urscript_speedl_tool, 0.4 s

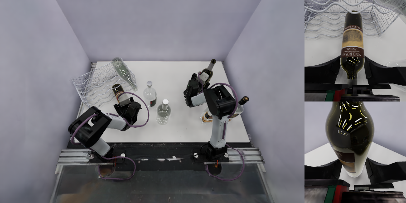R 362 758 596, 72 2 70, 70 0 -72, 75. L -186 812 438, -42 32 85, 89 -6 46, 75. Camera 853, 0 87 50, 100 0 0

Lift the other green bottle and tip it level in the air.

speedl(in_tool([0.083, -0.002, -0.003, 0.01, 0.07, 0.12]), a=5) # right
rq_move(153) # right
speedl(in_tool([-0.010, 0.004, 0.017, 0.00, -0.07, 0.04]), a=5) # left
rq_move(154) # left
